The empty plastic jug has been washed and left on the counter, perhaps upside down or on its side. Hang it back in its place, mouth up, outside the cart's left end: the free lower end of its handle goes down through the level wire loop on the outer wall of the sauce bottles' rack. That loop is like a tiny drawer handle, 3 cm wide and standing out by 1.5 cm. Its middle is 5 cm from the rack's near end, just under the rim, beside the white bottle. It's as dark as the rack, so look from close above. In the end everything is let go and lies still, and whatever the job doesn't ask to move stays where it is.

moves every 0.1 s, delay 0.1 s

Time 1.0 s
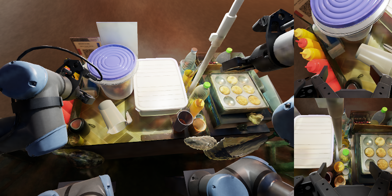C560 R581589334496588547599499510088 L443629327494588548581532451087

L571552472504525513500
L564546465504524512500
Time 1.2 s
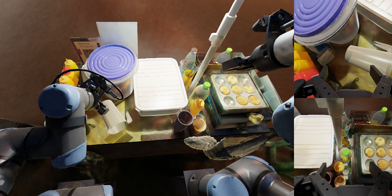C560 R581589334496588547599499510088 L456639322495586551569540439087

L555540462505521511500
L544533462505519509500
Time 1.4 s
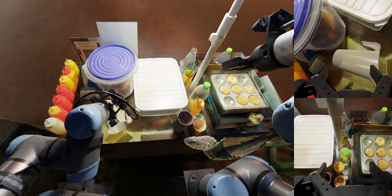C560 R581589334496588547599499510088 L468648313496583555554548431087

L534526466504515507500
L523518473503512505500
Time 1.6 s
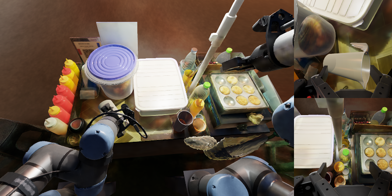C560 R581589334496588547599499510088 L473651308498582557547551428087

L514511482502507503500
L505504492501503501500
